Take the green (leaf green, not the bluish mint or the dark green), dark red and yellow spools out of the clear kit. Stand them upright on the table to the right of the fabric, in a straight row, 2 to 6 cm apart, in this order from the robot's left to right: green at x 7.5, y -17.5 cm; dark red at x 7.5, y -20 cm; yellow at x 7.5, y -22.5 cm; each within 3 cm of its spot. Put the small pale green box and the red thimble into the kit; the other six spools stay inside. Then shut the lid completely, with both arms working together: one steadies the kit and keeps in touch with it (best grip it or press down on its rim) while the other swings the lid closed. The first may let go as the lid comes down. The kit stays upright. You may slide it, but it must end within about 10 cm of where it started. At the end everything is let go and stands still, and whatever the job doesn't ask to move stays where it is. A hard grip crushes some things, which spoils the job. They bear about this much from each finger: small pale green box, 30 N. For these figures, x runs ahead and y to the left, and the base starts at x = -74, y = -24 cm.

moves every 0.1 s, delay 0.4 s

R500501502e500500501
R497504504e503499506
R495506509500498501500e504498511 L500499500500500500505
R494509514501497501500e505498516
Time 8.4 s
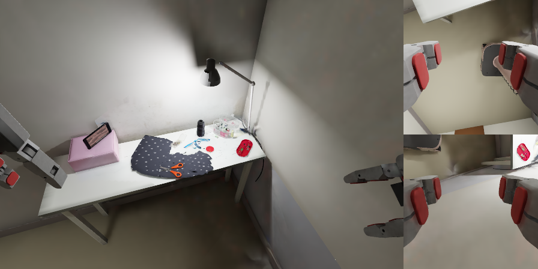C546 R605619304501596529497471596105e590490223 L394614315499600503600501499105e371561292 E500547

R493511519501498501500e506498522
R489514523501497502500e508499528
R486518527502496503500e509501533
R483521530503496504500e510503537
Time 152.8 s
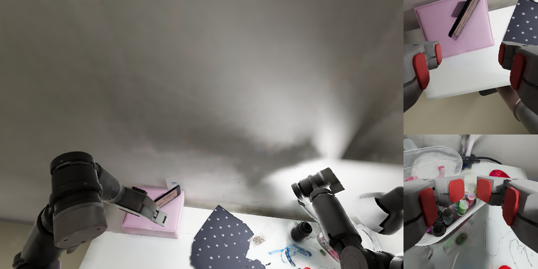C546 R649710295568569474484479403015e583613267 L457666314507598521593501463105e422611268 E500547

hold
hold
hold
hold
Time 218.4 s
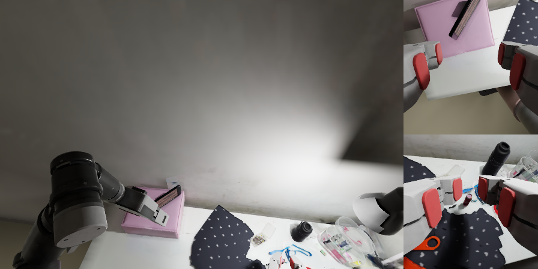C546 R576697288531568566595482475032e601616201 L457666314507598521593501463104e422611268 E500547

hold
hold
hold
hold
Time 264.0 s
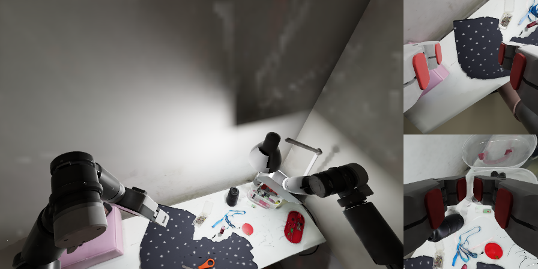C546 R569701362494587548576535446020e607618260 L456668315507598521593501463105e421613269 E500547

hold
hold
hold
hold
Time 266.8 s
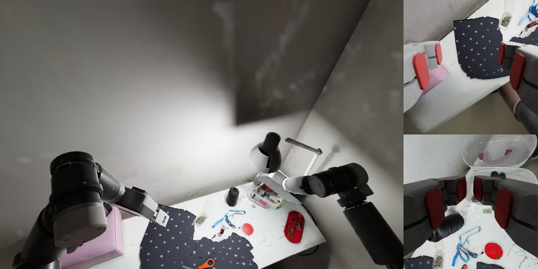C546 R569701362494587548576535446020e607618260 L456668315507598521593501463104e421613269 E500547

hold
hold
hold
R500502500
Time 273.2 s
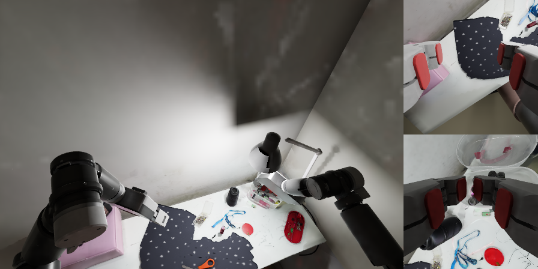C546 R571705363495587549575535444020e606619260 L456668315507598521593501463105e421613269 E500547

hold
hold
hold
hold
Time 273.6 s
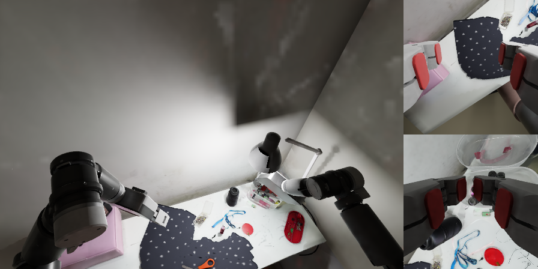C546 R571705363495587549575535444020e606619260 L456668315507598521593501463105e421613269 E500547

hold
hold
hold
hold
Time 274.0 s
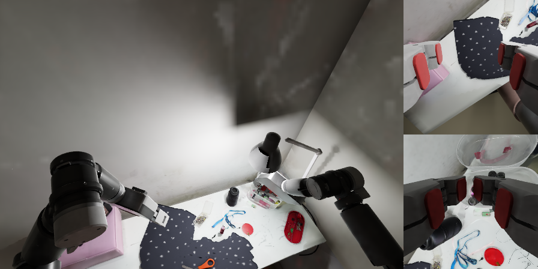C546 R571705363495587549575535444020e606619260 L456668315507598521593501463104e421613269 E500547

hold
hold
hold
hold
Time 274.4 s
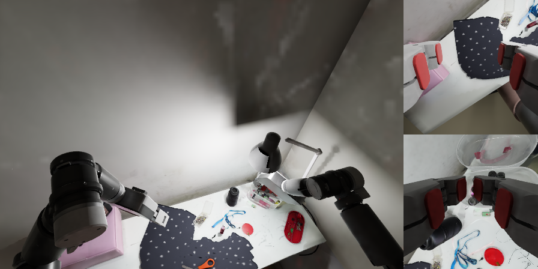C546 R571705363495587549575535444020e606619260 L456668315507598521593501463105e421613269 E500547

hold
hold
hold
hold
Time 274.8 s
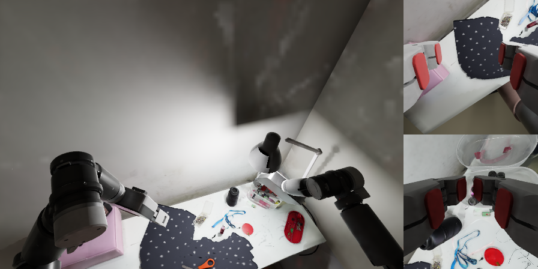C546 R571705363495587549575535444020e606619260 L456668315507598521593501463105e421613269 E500547

hold
hold
hold
hold
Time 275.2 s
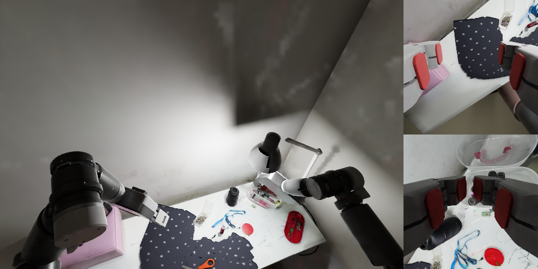C546 R571705363495587549575535444020e606619260 L456668315507598521593501463104e421613269 E500547

hold
hold
hold
hold
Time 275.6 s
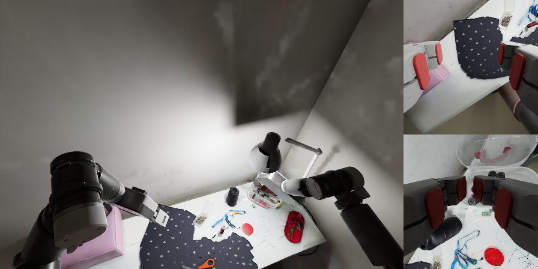C546 R571705363495587549575535444020e606619260 L456668315507598521593501463105e421613269 E500547

hold
hold
R500502501
R500504500
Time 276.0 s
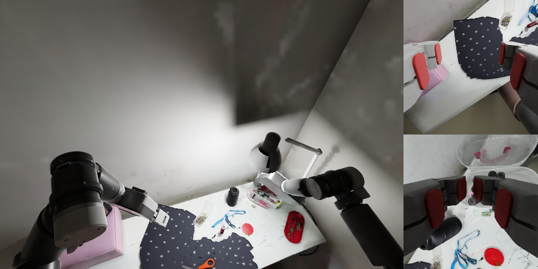C546 R571705363495587549575535444020e606619260 L456668315507598521593501463105e421613269 E500547

R500505500
R501505500
R500504501
R499504501
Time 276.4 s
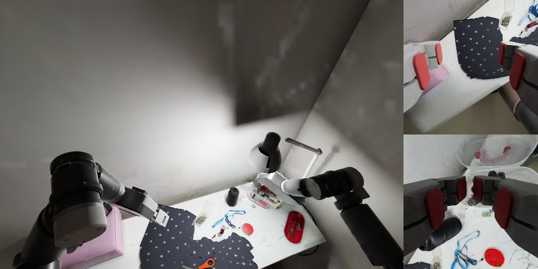C546 R571706363495587549575536444020e606619260 L456668315507598521593501463104e421613269 E500547

R497502502
R495500503
R494500503
R494500503
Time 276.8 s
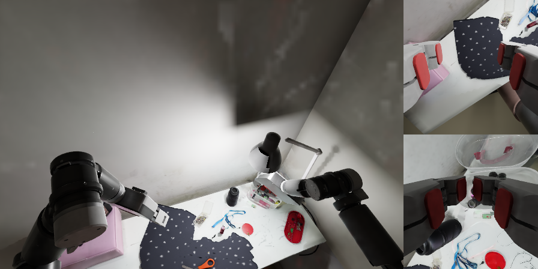C546 R571707364495587549574536444020e606619260 L456668315507598521593501463105e421613269 E500547

R494500503
R495500503
R497500502
R497500502
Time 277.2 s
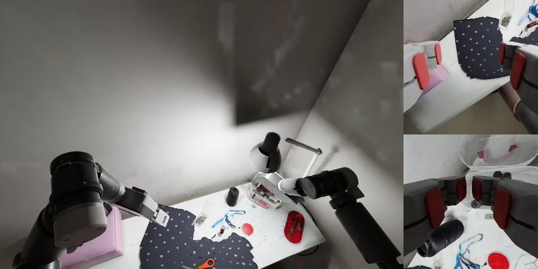C546 R569708365495587549574536444019e604618261 L456668315507598521593501463105e421613269 E500547

R496500502
R497500501
R498496501
R499492500
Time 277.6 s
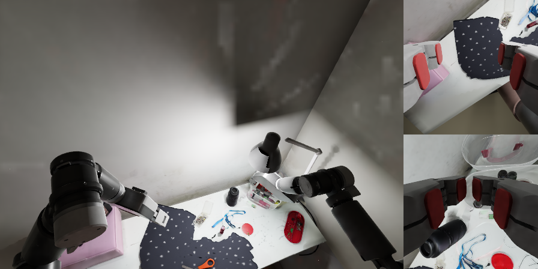C546 R567708366495587549574536444019e602618262 L456668315507598521593501463104e421613269 E500547

R500491500
R500491501
R500495501
hold
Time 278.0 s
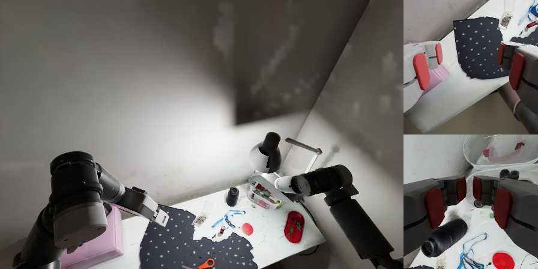C546 R566707366495587548575535444020e601618263 L456668315507598521593501463105e421613269 E500547

hold
hold
hold
hold
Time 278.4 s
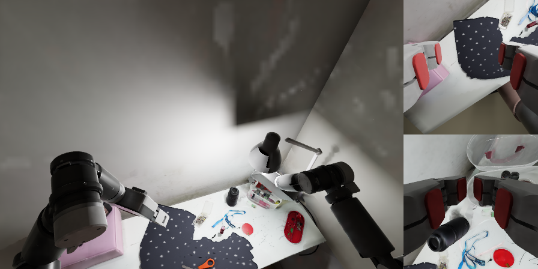C546 R566705366495587549575535444020e601617263 L456668315507598521593501463105e421613269 E500547

hold
hold
hold
hold
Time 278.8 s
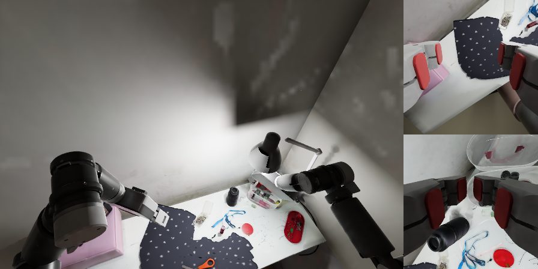C546 R566705366495587549575535444020e601617263 L456668315507598521593501463104e421613269 E500547

hold
hold
hold
hold
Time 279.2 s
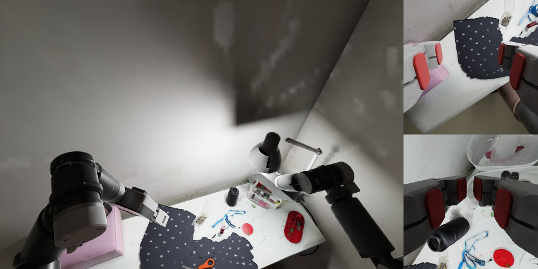C546 R566705366495587549575535444020e601617263 L456668315507598521593501463105e421613269 E500547

hold
hold
hold
hold
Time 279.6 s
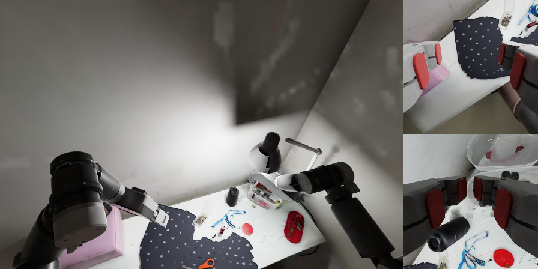C546 R566705366495587549575535444020e601617263 L456668315507598521593501463105e421613269 E500547

hold
hold
hold
hold
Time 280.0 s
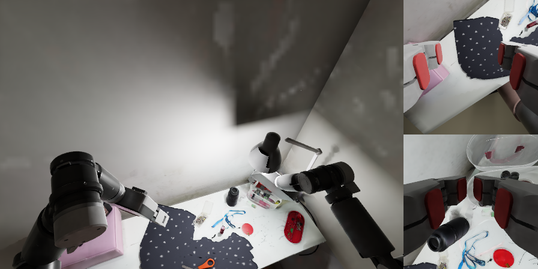C546 R566705366495587549575535444020e601617263 L456668315507598521593501463104e421613269 E500547

hold
hold
hold
hold
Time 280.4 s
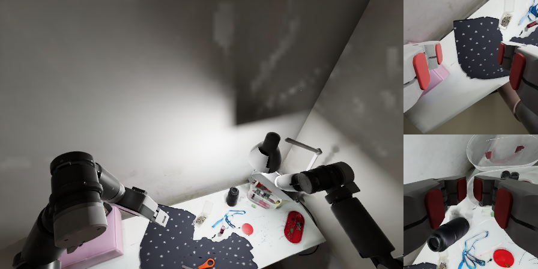C546 R566705366495587549575535444020e601617263 L456668315507598521593501463105e421613269 E500547

hold
hold
hold
hold
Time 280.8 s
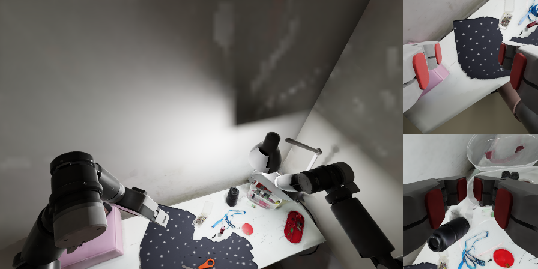C546 R566705366495587549575535444020e601617263 L456668315507598521593501463105e421613269 E500547

hold
hold
hold
hold
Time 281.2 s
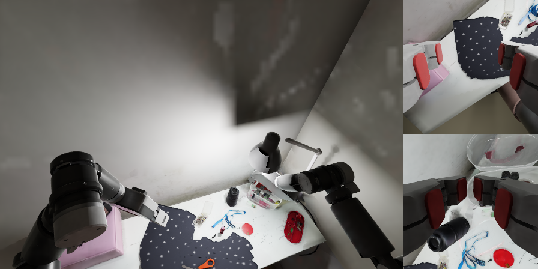C546 R566705366495587549575535444020e601617263 L456668315507598521593501463104e421613269 E500547

hold
hold
hold
hold
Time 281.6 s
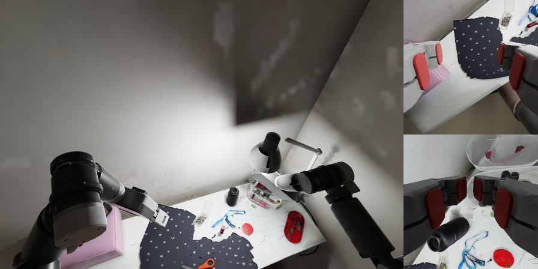C546 R566705366495587549575535444020e601617263 L456668315507598521593501463105e421613269 E500547

hold
hold
hold
hold
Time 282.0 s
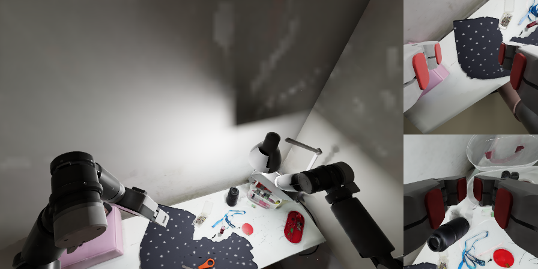C546 R566705366495587549575535444020e601617263 L456668315507598521593501463105e421613269 E500547

hold
hold
hold
hold
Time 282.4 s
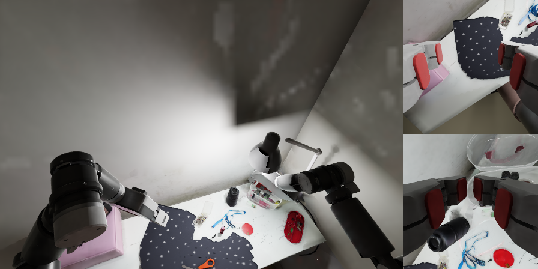C546 R566705366495587549575535444020e601617263 L456668315507598521593501463104e421613269 E500547

hold
hold
hold
hold
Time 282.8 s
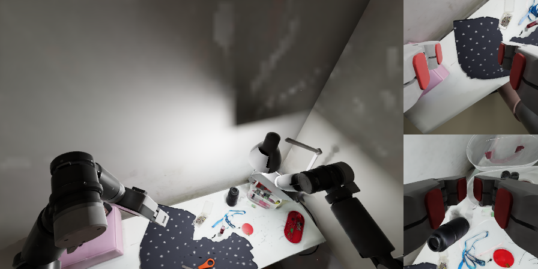C546 R566705366495587549575535444020e601617263 L456668315507598521593501463105e421613269 E500547

hold
hold
hold
hold
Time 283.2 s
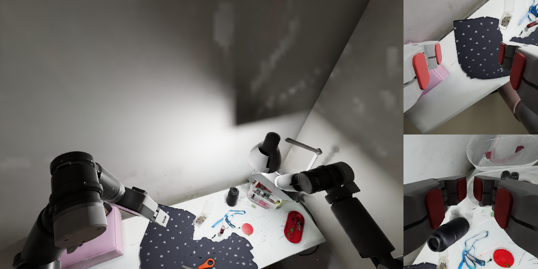C546 R566705366495587549575535444020e601617263 L456668315507598521593501463105e421613269 E500547

hold
hold
hold
hold
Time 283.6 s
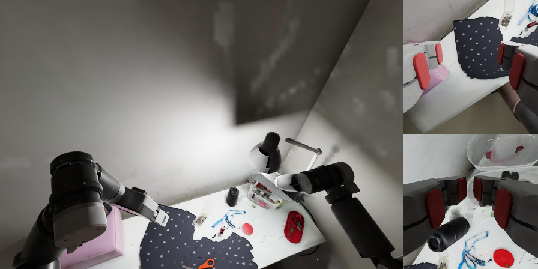C546 R566705366495587549575535444020e601617263 L456668315507598521593501463105e421613269 E500547

hold
hold
hold
hold
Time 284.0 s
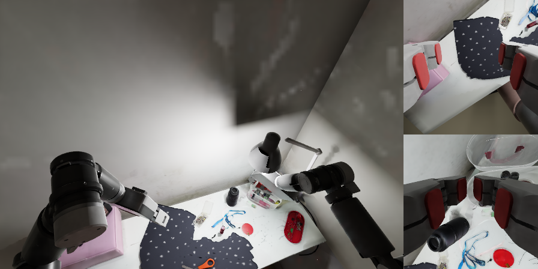C546 R566705366495587549575535444020e601617263 L456668315507598521593501463106e421613269 E500547

R504500496498499499506
R508499492497498497506
R509499491498498496500
R508501492498498496500
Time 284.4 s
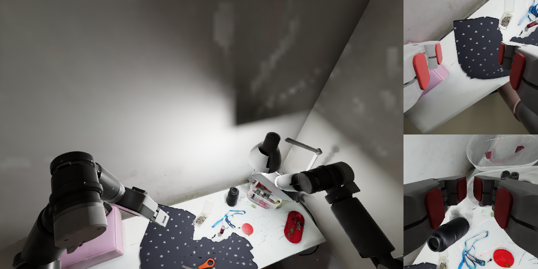C546 R566705366495587549575535444020e601617263 L456668315507598521593501463104e421613269 E500547

R508502492498499497500
R507501493499499497500
R506501494499498497500
R504500496
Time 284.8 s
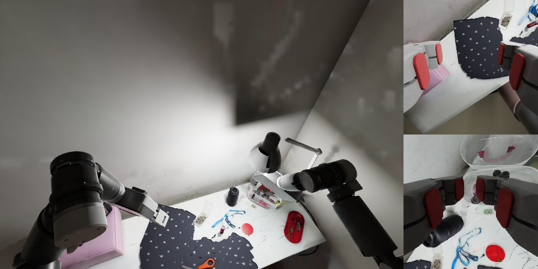C546 R568705363497589545577531444026e602617264 L456668315507598521593501463105e421613269 E500547

R504501496499499499500
R504502495498499498500
R504502496
R503502496499499499500
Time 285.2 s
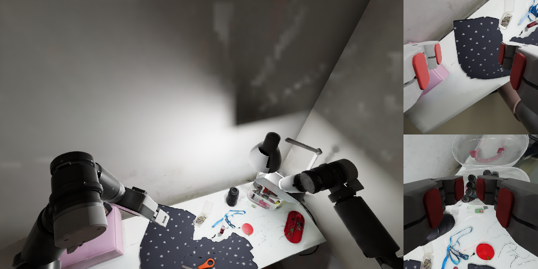C546 R572705360501590544580526445026e603617263 L456668315507598521593501463105e421613269 E500547

R502502496
R502502497500499499500
R502502497499499498500
R503501497
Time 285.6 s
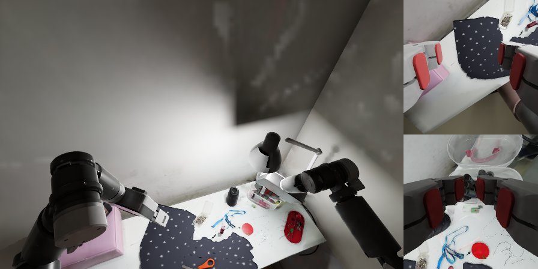C546 R574706358502591542581523446026e604617263 L456668315507598521593501463104e421613269 E500547

R502500498
R502501498
R501501498499500499500
R501501498
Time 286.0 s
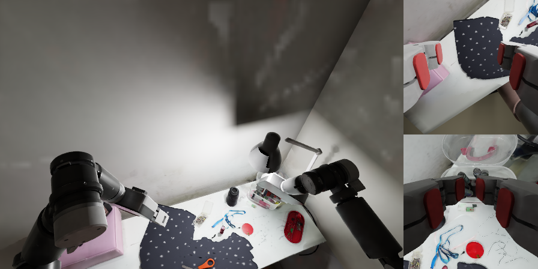C546 R575707357503591541582521447025e605617263 L456668315507598521593501463105e421613269 E500547

R501500499
R501501499500499499500
R501501499
R501501498
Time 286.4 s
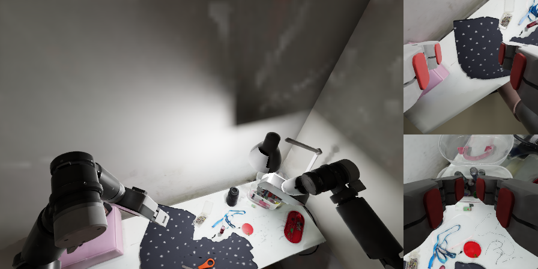C546 R576707356504591540582520446026e605617263 L456668315507598521593501463105e421613269 E500547

R501501498
R501501498499500499500
R501501499
R500500500
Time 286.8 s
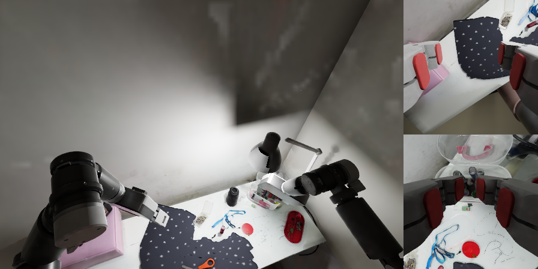C546 R576708355505592540583519447026e605617263 L456668315507598521593501463104e421613269 E500547

R501501498
R501501499500499499500
hold
hold
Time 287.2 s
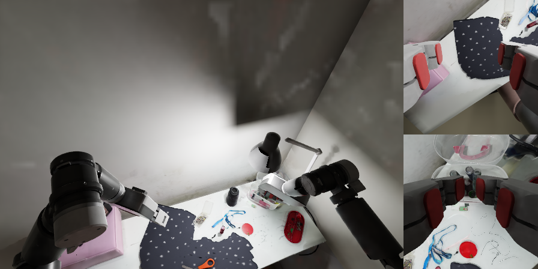C546 R578708354506592539583517447025e605617263 L456668315507598521593501463105e421613269 E500547

hold
hold
hold
hold
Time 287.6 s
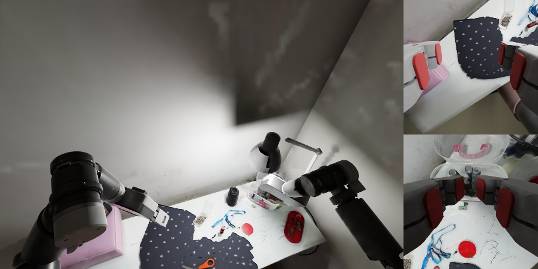C546 R578708354506592539583517447026e605617263 L456668315507598521593501463105e421613269 E500547

hold
hold
hold
hold
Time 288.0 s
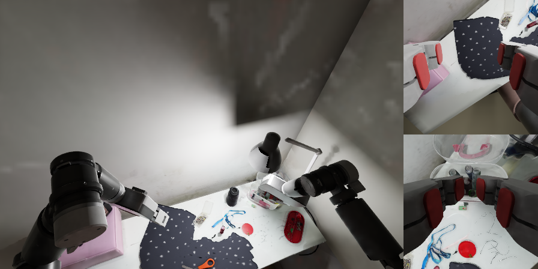C546 R578708354506592539583517447026e605617263 L456668315507598521593501463105e421613269 E500547

hold
hold
hold
hold
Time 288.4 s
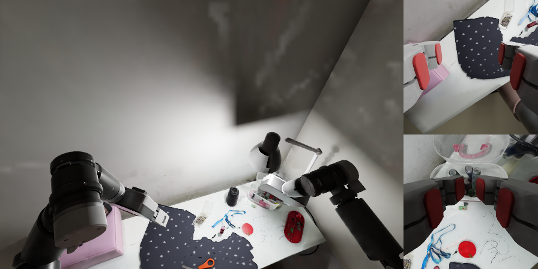C546 R578708354506592539583517447025e605617263 L456668315507598521593501463106e421613269 E500547

hold
hold
hold
hold
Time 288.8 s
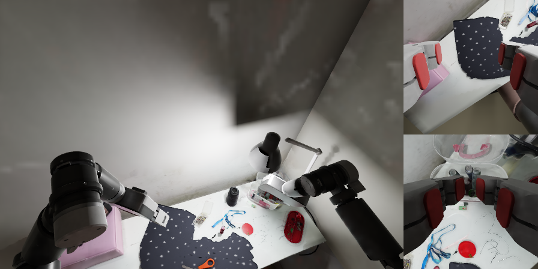C546 R578708354506592539583517447025e605617263 L456668315507598521593501463105e421613269 E500547

hold
hold
hold
hold
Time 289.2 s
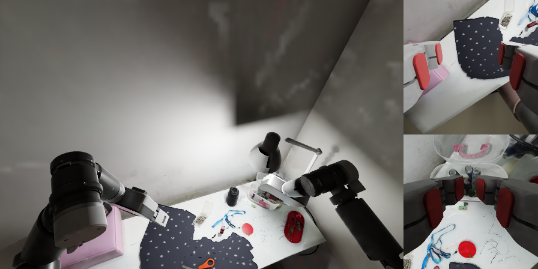C546 R578708354506592539583517447026e605617263 L456668315507598521593501463104e421613269 E500547

hold
hold
hold
hold
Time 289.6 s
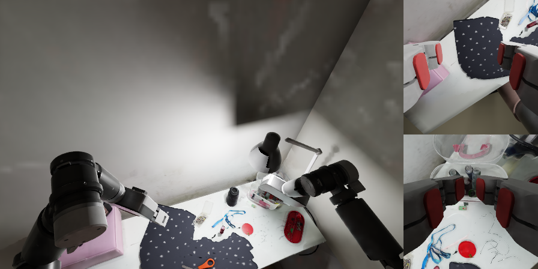C546 R578708354506592539583517447025e605617263 L456668315507598521593501463105e421613269 E500547

hold
hold
hold
hold
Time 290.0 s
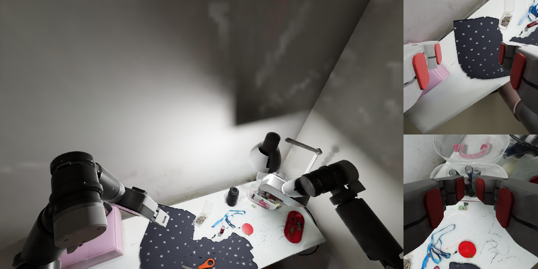C546 R578708354506592539583517447025e605617263 L456668315507598521593501463105e421613269 E500547

hold
hold
hold
hold
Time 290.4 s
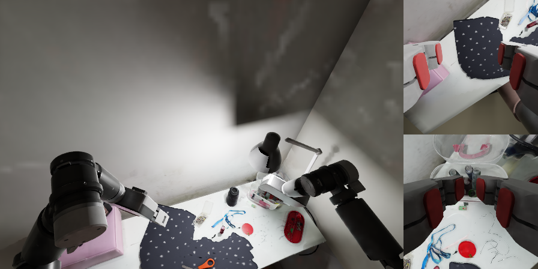C546 R578708354506592539583517447026e605617263 L456668315507598521593501463104e421613269 E500547

hold
hold
hold
hold
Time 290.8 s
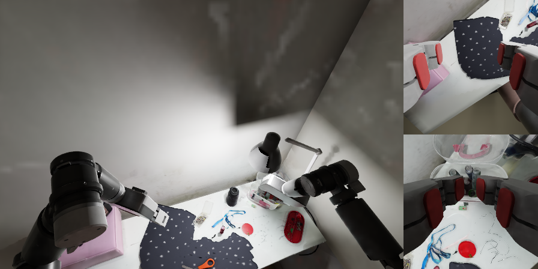C546 R578708354506592539583517447026e605617263 L456668315507598521593501463105e421613269 E500547

hold
hold
hold
hold
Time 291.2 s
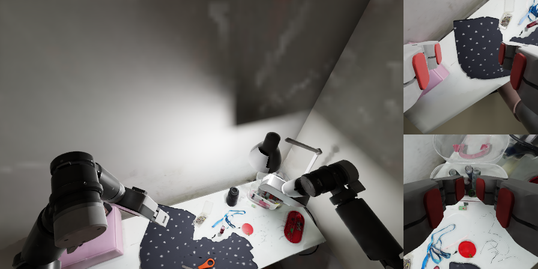C546 R578708354506592539583517447025e605617263 L456668315507598521593501463105e421613269 E500547

hold
hold
hold
hold
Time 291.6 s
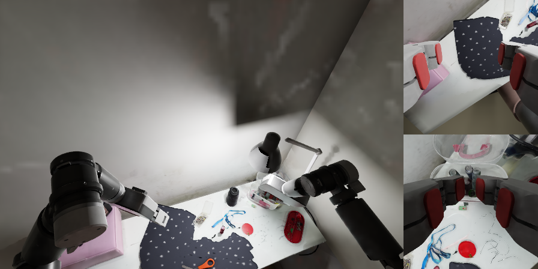C546 R578708354506592539583517447025e605617263 L456668315507598521593501463104e421613269 E500547

hold
hold
hold
hold
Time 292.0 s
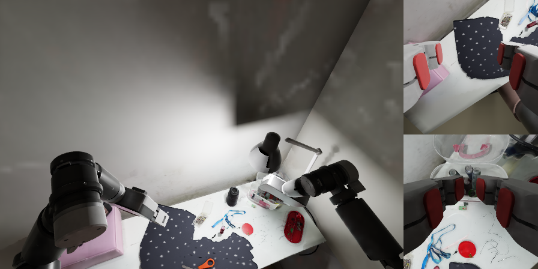C546 R578708354506592539583517447026e605617263 L456668315507598521593501463105e421613269 E500547

hold
hold
hold
hold
